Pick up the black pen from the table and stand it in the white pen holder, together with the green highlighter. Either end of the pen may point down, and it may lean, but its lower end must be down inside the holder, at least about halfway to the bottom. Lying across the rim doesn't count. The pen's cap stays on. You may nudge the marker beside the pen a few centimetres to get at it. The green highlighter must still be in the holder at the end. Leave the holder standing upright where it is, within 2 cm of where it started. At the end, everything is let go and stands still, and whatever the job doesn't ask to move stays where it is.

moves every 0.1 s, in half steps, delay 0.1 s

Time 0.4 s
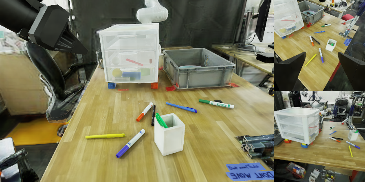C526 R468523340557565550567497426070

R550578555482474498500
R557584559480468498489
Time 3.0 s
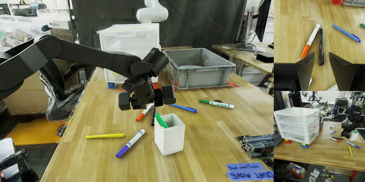C526 R508588384521581555598482489031

R512544511
R510546510
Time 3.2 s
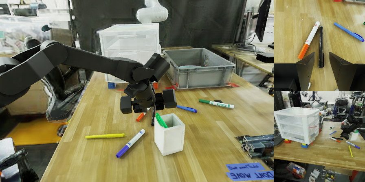C526 R509592385521581554598482489031

R508538510
R507532506
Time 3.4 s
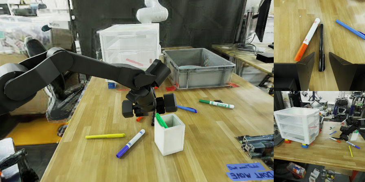C526 R510597386521581554598482489031

R505522505
R503514505
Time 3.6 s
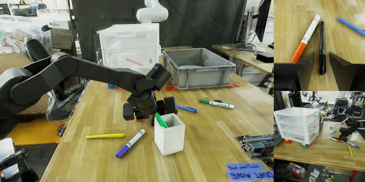C526 R510600386521581554598482489031

R502508502
R502510502
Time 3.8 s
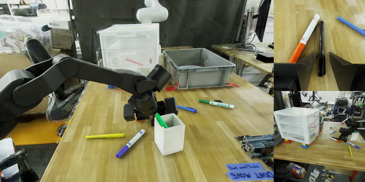C526 R511600387521581555598482489031

R500508502502500500468
R498508502502500502468
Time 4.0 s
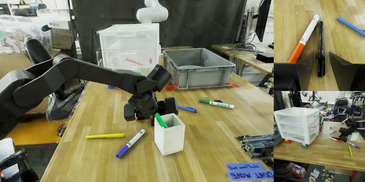C526 R511600387521581555598482489025

R498508500500500502482
R500504498498500500490
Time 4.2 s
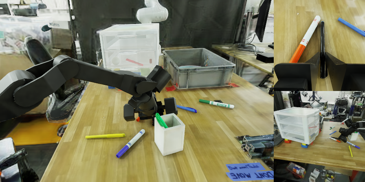C526 R510601388520580556598483489010

R498506498498500500490
R500506498500500500490
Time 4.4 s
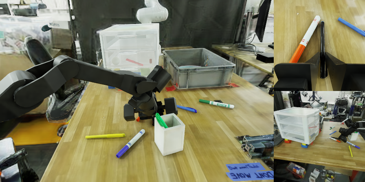C526 R510601388520580556598483489010

R501504496
hold
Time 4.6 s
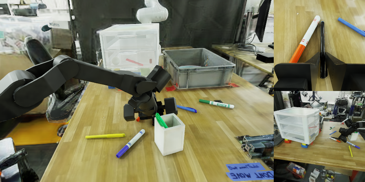C526 R510601388521580556598482489010

hold
hold
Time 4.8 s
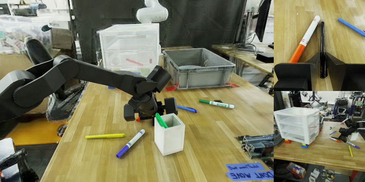C526 R510601388521580556598482489010

hold
R496490501
R494478501498498500490
R492454498493488486490
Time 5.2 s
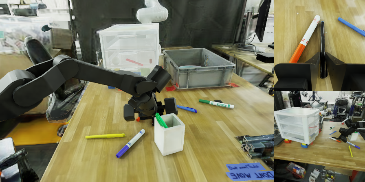C526 R510601387521580556598482489010

R492436498489480473490
R497418495480466457490
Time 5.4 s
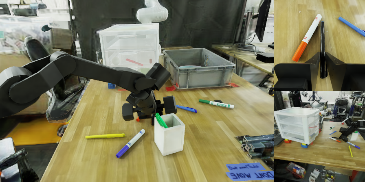C526 R509597386522582553597478494010

R501414488474458448490
R506418481469452442490
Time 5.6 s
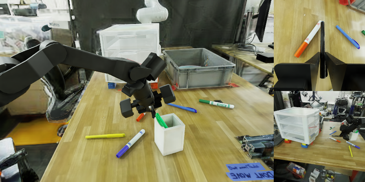C526 R509590385527582550593464509010

R509422477467452444490
R512428474463452445490
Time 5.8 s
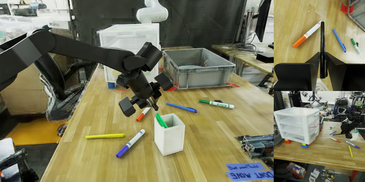C526 R510583383534582546581449529010

R512430474458452446490
R514434472456452448490
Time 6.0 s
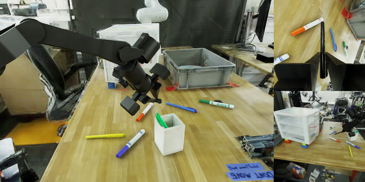C526 R511576380541581542564442549010

R517436469453454449490
R518438463451454453490
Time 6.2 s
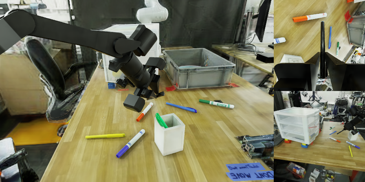C526 R513571377548580537544442568010

R518440461448454454490
R522442456446456456490
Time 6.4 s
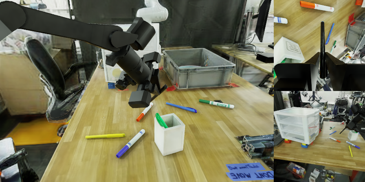C526 R515565373554578532523450584010

R522444452445458460490
R525448448450464467490
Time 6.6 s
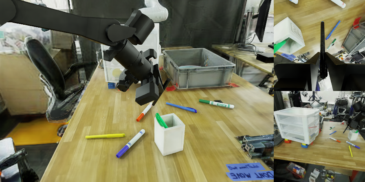C526 R517561368560576527502465594010

R523454448453468470490
R520462453466476478490
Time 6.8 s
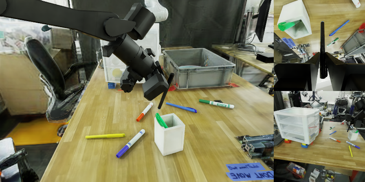C526 R519556363564573522487482598010

R517472459475482484490
R512478474486490491490
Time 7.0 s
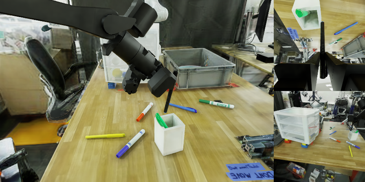C526 R522554358567572519478495597010

R508484483491494494490
R503488495497496495490
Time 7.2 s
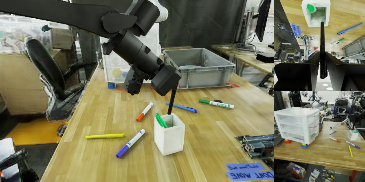C526 R523553355568571517475501597010

R500488500
R499490504
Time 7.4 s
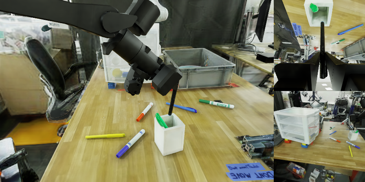C526 R523553354569571517474502596010

R499490504
R499490504
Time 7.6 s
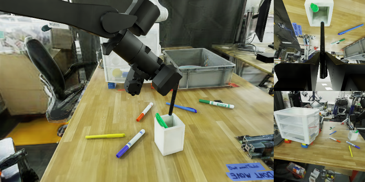C526 R523553354569571517474502596010

R502490502
R499492504
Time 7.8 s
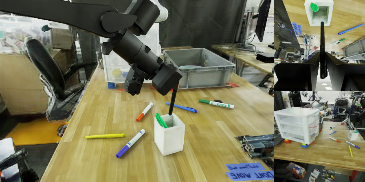C526 R523552354569570517474502596010

R500496502
hold
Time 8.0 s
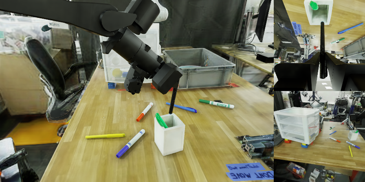C526 R523551355569570518474502596010

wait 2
R502510500
R504518501
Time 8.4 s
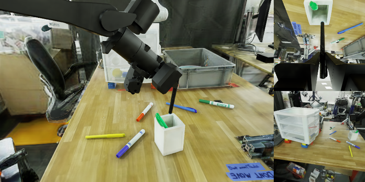C526 R523551355569570518474502596010

R504532499499500504490
R504542499499500506490
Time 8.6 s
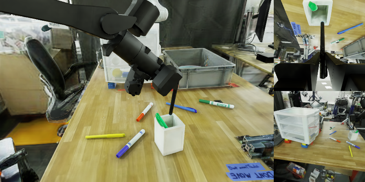C526 R523553355569570518473501596010

R502552498499500506490
R502558498499500506490
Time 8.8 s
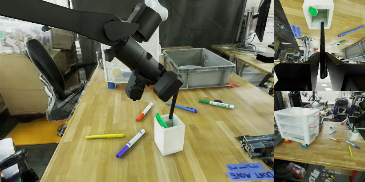C526 R523558355568571518473501596010

R500558498501500506490
R498558498501500506490
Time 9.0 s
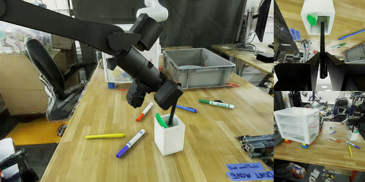C526 R523563354566573518473501596010

R496548497499500506490
R496540497
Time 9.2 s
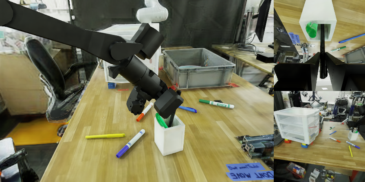C526 R523569354565574518473500596010

R496528499
R498522500
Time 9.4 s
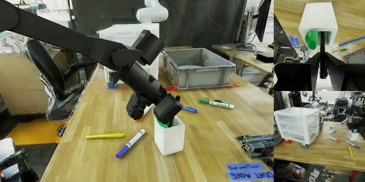C526 R523572354564575517473500596010

R498510500
hold
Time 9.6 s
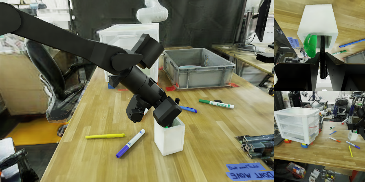C526 R522574354564575517473500596010

hold
hold
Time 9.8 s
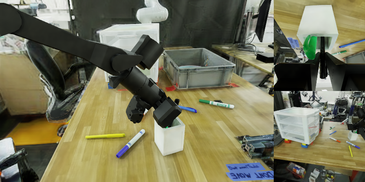C526 R522574354564575517473500596010

hold
R500500498500500500520
R500502498500500500520
R500500500500500500518
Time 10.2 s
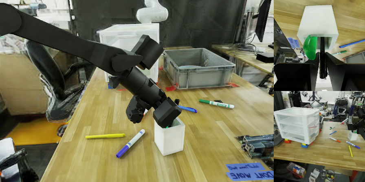C526 R522574354564575517473500596021

hold
hold
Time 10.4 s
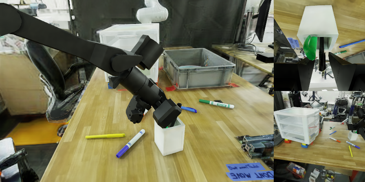C526 R522574354564575517473500596029

hold
hold
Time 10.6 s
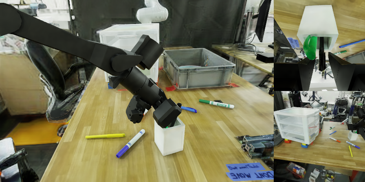C526 R522574354564575517473500596028

hold
R496492499
R490484498
R483466494500500500513
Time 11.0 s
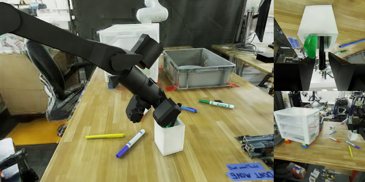C526 R522573354564575517473500596028

R475456491500500502513
R470444489500500502515
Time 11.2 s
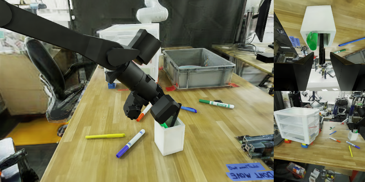C526 R520569353564575517473500596040

R467438491500500500508
R471448492500500500511
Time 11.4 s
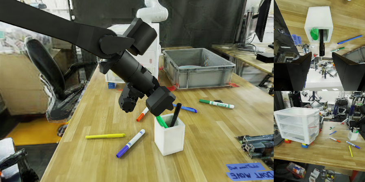C526 R517563352564575517473500596050

R475456493
R482468496
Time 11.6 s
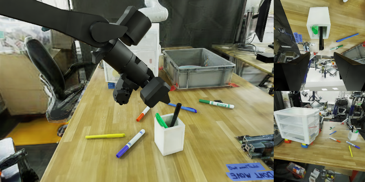C526 R515558352564575518473500596056

R489480496
R495492497
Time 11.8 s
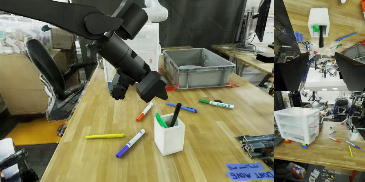C526 R513555351564575518473500596058

R498496500
hold
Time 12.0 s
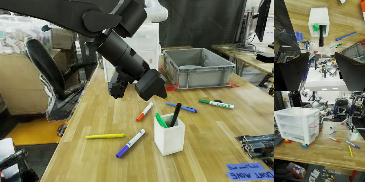C526 R513554351564575518473500596057

hold
hold
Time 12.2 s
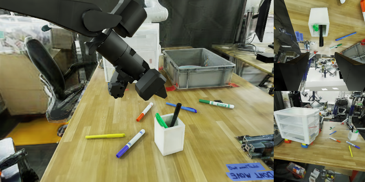C526 R513554351564575518473500596057

hold
hold
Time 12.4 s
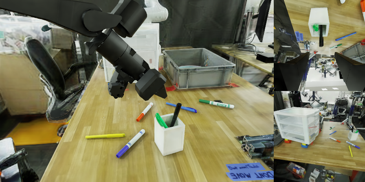C526 R513554351564575518473500596057

hold
hold
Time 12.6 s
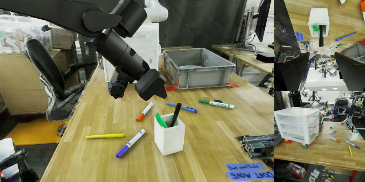C526 R513554351564575518473500596057

hold
hold
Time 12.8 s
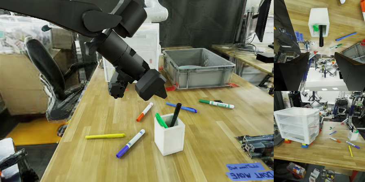C526 R513554351564575518473500596057

hold
hold
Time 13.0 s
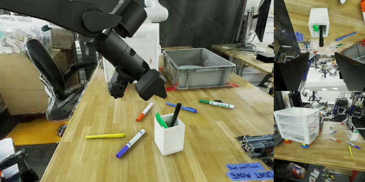C526 R513554351564575518473500596057

hold
hold
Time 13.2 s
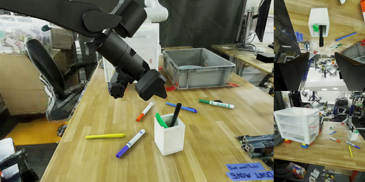C526 R513554351564575518473500596057

done
